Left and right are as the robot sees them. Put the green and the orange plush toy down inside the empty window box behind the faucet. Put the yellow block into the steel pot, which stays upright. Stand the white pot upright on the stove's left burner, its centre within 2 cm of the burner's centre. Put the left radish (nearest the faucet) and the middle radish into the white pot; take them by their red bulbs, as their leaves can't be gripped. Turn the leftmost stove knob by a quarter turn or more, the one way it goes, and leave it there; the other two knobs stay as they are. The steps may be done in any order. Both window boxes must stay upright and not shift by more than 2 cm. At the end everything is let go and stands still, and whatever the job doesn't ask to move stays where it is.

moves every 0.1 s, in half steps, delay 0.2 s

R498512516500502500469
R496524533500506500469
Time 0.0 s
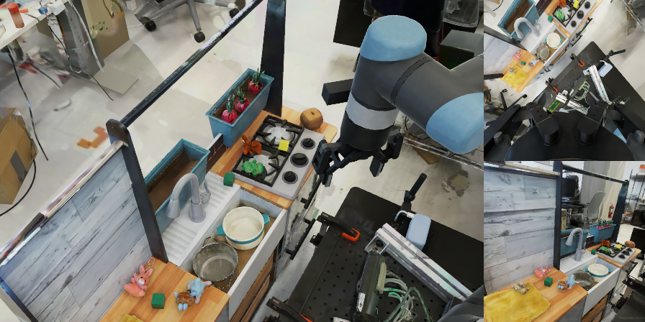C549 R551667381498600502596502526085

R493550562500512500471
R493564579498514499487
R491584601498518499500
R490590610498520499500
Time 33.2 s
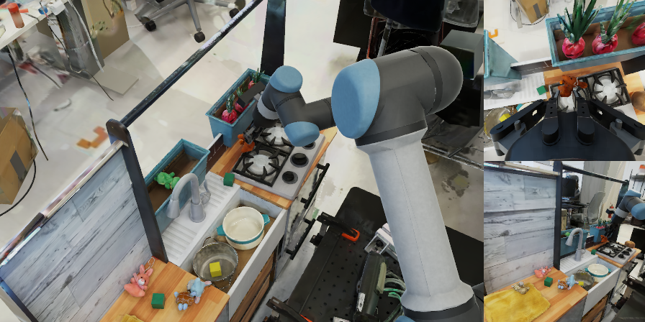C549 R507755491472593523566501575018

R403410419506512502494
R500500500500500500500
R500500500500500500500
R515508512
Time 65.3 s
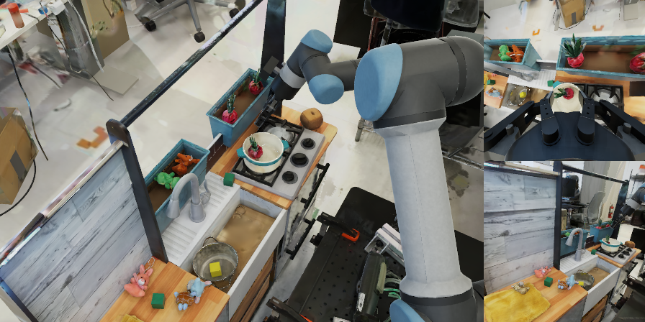C549 R516743504449585488524527593052

R417510558496492505500
R439516536
R453510527
R477506510
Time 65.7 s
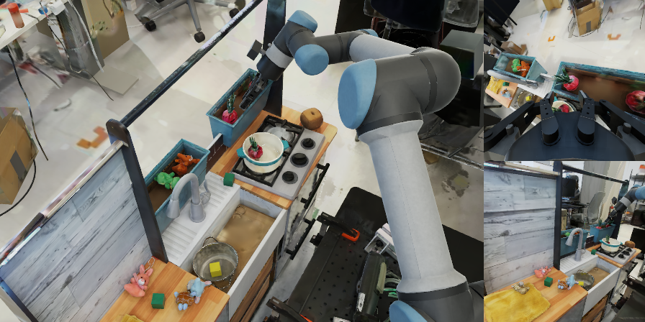C549 R501743516446582481515532594052

R488502504
R497500497
R496498499
R496498499
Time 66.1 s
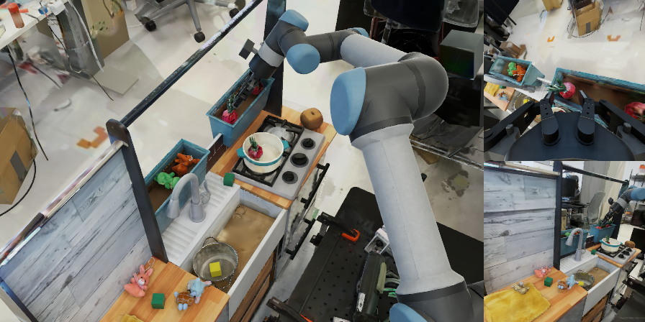C549 R499744517446582481515532594052

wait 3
R493518495503502499506
R486538492505502498506
R480556490505502498506
R479560492
R481552493
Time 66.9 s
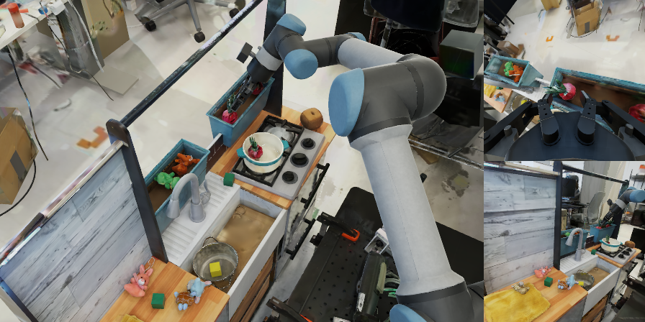C549 R497749516447583483516529594057

R481540493
R489520496
R494510498
hold
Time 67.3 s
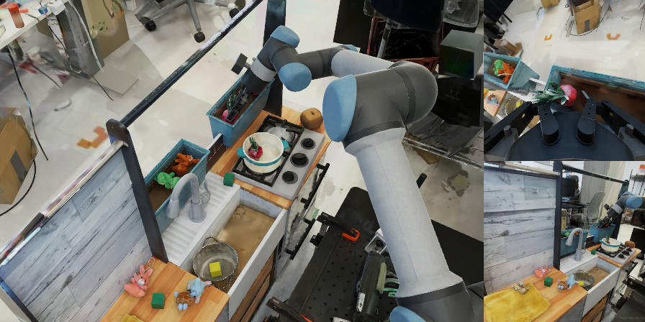C549 R493756515447583483516530594058

hold
hold
R502502501500500500473
R502502501500500500473
R500502500500500500475
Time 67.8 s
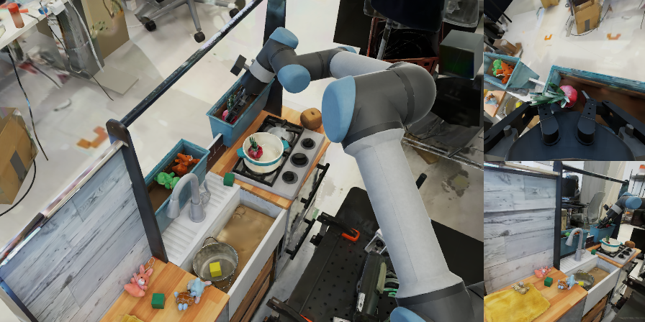C549 R493756515447583483516529594056

R500502500500500500489
R502500501500500500488
R502500501500500500488
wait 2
R501480503
R500462504
R499434508
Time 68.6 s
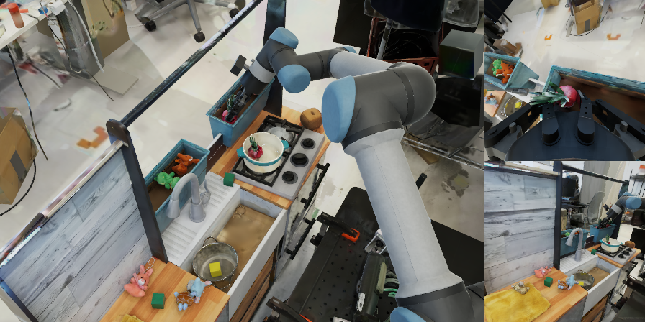C549 R493756515447583483516530594043

R498418510
R523412490505504487490
R550416466509508476490
R584448434513514460490
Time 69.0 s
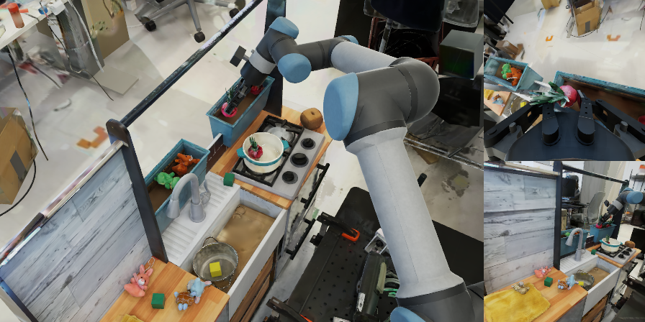C549 R494746515448584483517530594043

R597474422517516455490
R602506413516518453490
R600514419517516455490
R576546437513512466490
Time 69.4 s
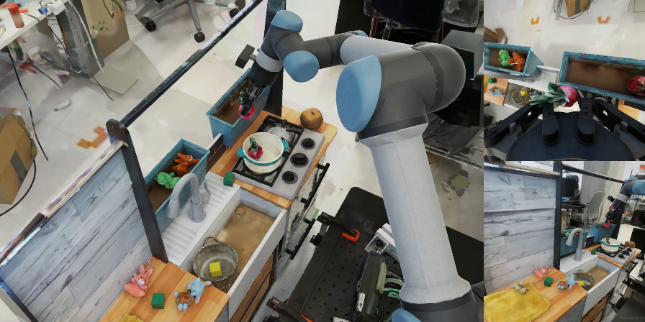C549 R511742502472596494532515594043

R554568455511508476490
R526588478506504490490
R514594486
R506594496
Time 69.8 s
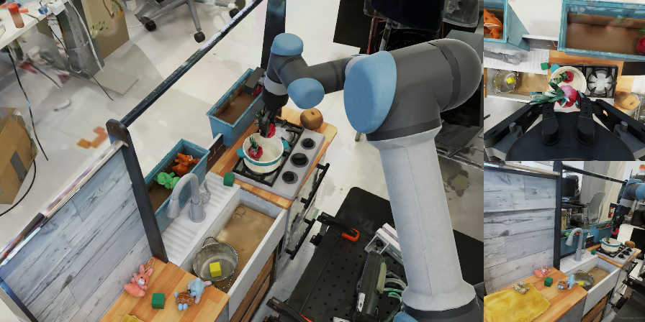C549 R522753492488599502539503592043

R506590496
R505572498
R503558497
R502542501
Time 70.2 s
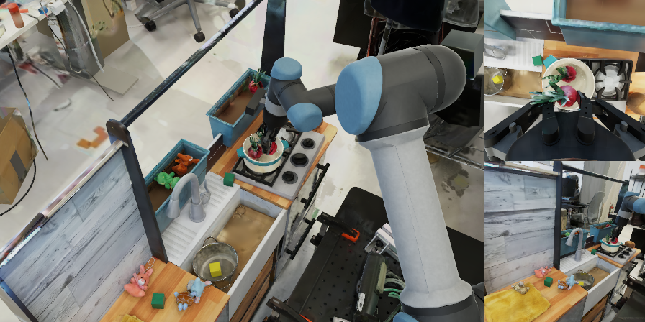C549 R523769491489599502539502592043

R502536501
R501520503
R499508502
hold
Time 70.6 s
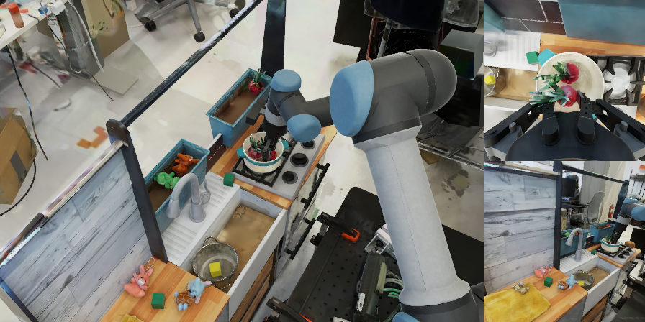C549 R524776491489599502539503592043

hold
R501500503500500500514
R499498502500500500509
R499498502500500500509
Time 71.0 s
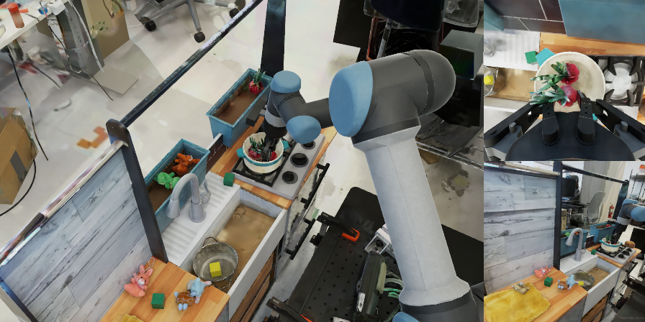C549 R524776491489599502539503592043

R500498500
hold
hold
hold
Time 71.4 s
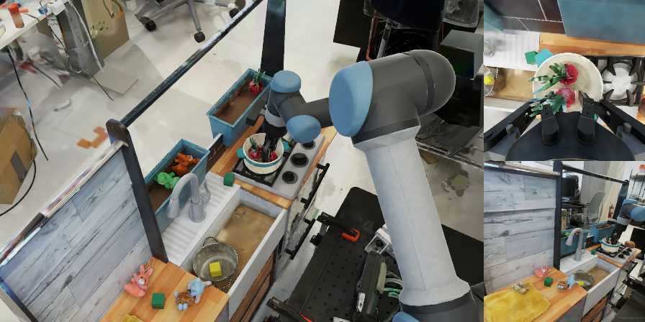C549 R524776491489599502539503592052

R502480501
R502460501
R504424500
R505402498
R509374493503508503500
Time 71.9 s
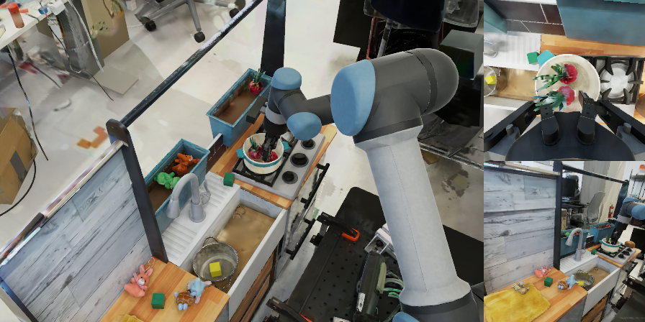C549 R524771491489599502539503592052

R513364488506514507500
R515372482509522510500
R515390478509524510500
R511422483507520509500
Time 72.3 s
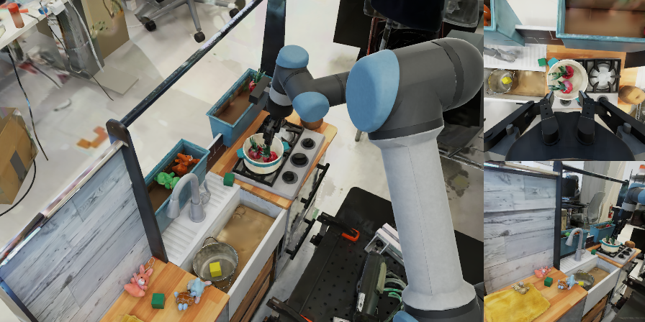C549 R526748489486599505546502589052

R507442488506514507500
R504472495503506503500
R503484497
R503494499
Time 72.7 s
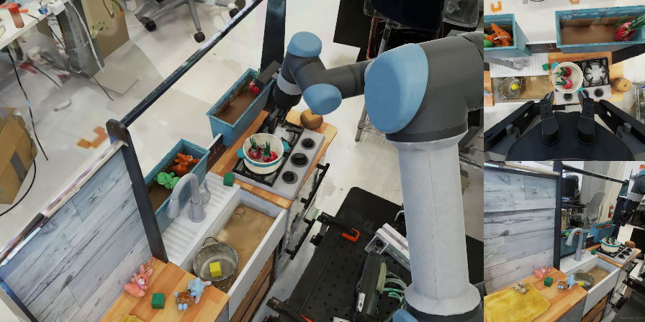C549 R527738487483598511554501584052

R500494500
R500496500
R500496500
hold
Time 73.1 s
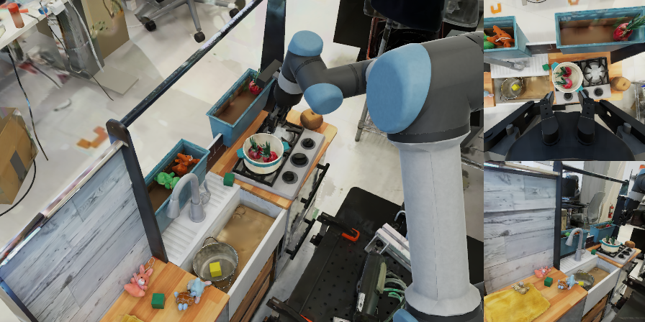C549 R527738487483598511554501584052

hold
hold
hold
hold
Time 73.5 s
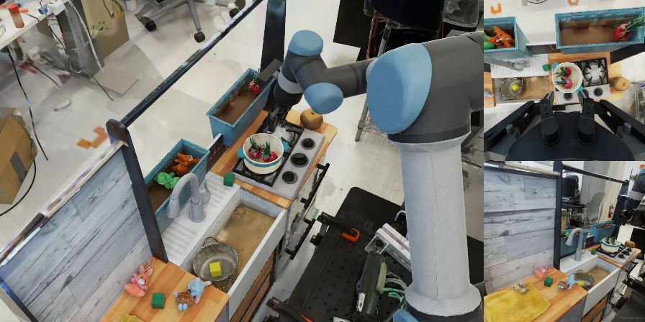C549 R527737487483598511554501584052

hold
hold
hold
hold
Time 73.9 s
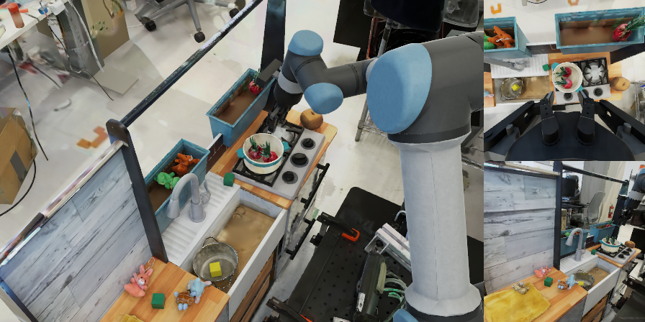C549 R527737487483598511554501584052

done
